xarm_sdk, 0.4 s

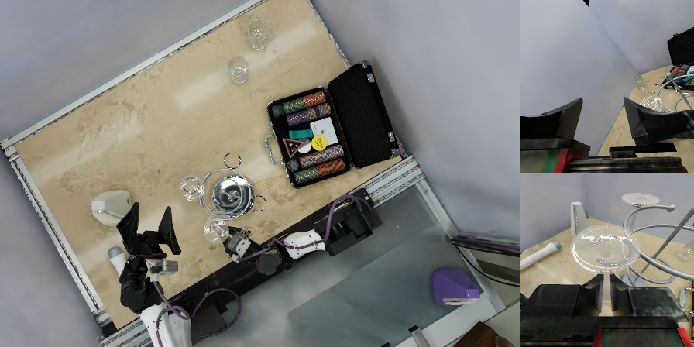R 168 62 167, 90 44 -1, 44 -89 8, 13. L 287 155 403, 50 -80 33, -47 -57 -67, 87. Camera 174 -78 1572, 5 -4 -100, -52 -86 1
right.set_servo_cartesian([168.1, 62.1, 167.1, 98.2, -85.6, 108.2])
right.set_gripper_position(124)
left.set_servo_cartesian([287.2, 155.5, 403.1, -63.9, -41.4, -166.3])
left.set_gripper_position(841)

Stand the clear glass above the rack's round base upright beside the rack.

right.set_servo_cartesian([140.6, 96.4, 174.0, 78.1, -87.8, 132.8])
right.set_gripper_position(0)
left.set_servo_cartesian([287.3, 155.7, 403.3, -63.8, -41.4, -166.3])
left.set_gripper_position(848)
